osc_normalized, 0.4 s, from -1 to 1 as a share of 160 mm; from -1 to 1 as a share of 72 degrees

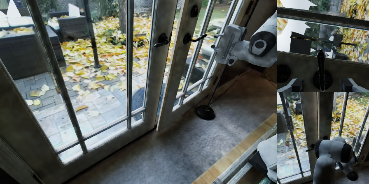R 509 -296 178, 99 14 1, 3 -14 -99, 47. Camera 69 495 442, 65 -44 -62, -54 -84 3

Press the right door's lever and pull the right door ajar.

done
